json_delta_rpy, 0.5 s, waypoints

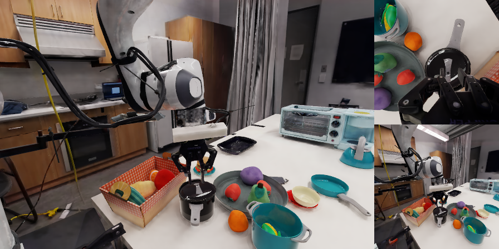R 444 55 124, -3 -12 -99, -84 54 -4, 34. Camera 117 -318 433, 60 75 -26, 78 -63 -3

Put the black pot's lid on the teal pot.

{"arm": {"position": {"x": 6.4, "y": 2.4, "z": -18.5}, "rotation": {"roll": 0.3, "pitch": -1.4, "yaw": -0.3}}}
